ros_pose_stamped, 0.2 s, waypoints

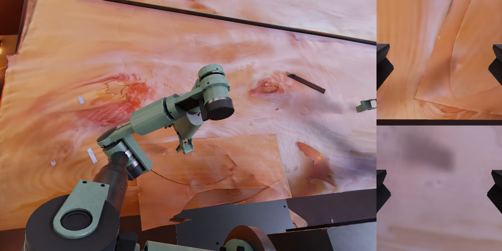R 400 -464 34, 24 -1 -97, -2 -100 1, 75. L 346 264 30, 0 24 -97, -93 -37 -9, 75. Camera 38 296 755, 43 -11 -89, -11 -99 6
right_pose: {position: {x: 0.4002, y: -0.4640, z: 0.0342}, orientation: {x: 0.993, y: -0.009, z: 0.119, w: 0.005}}
right_gripper: {position: 0.0754}
left_pose: {position: {x: 0.3465, y: 0.2640, z: 0.0302}, orientation: {x: -0.824, y: 0.553, z: 0.068, w: 0.099}}
left_gripper: {position: 0.0754}

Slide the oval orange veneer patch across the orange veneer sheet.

right_pose: {position: {x: 0.4000, y: -0.4641, z: 0.0340}, orientation: {x: 0.993, y: -0.009, z: 0.119, w: 0.004}}
left_pose: {position: {x: 0.3191, y: 0.2459, z: 0.0210}, orientation: {x: -0.747, y: 0.645, z: 0.096, w: 0.129}}
